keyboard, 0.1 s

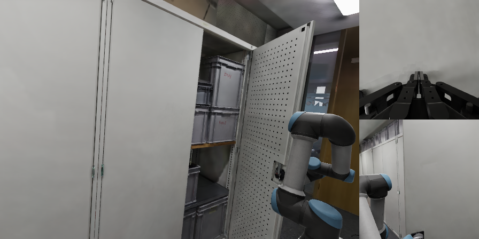R 736 516 1152, -80 57 18, 55 82 -13, 1. Camera 638, 1 9 100, 100 -10 0

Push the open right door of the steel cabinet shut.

> a6 s1 x1
